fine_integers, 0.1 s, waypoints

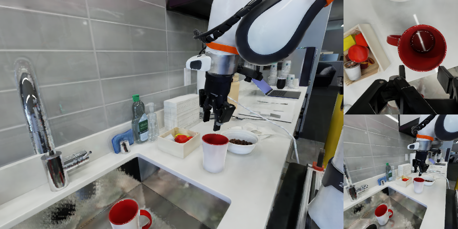R 340 3 174, 18 -14 -97, -89 39 -22, 50. Camera 100 446 372, 64 -70 -32, -74 -67 -4
34004,274,17374,-16583,25551,-3291,4982

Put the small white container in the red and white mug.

38254,-688,16450,-17081,23536,-4019,4935
